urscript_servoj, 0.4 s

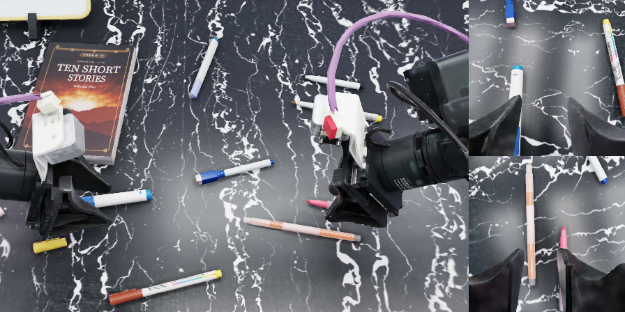R joints 18 71 37 -26 -43 -48, 221 -135 73, 15 75 -65, 98 -20 0, 31. L joints -5 79 34 -23 64 61, 225 151 69, 11 -91 -41, -99 -14 6, 44. Camera -117 -2 701, 54 -2 -84, -2 -100 1
servoj([0.3084, 1.2478, 0.6412, -0.4464, -0.7423, -0.8404]) # right
rq_move(165) # right
servoj([-0.0808, 1.3820, 0.5981, -0.4078, 1.1155, 1.0663]) # left
rq_move(126) # left

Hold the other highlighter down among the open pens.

servoj([0.4108, 1.2456, 0.6123, -0.3628, -0.6850, -0.7244]) # right
rq_move(151) # right
servoj([-0.2618, 1.5337, 0.7394, -0.3630, 1.0781, 1.0623]) # left
rq_move(115) # left
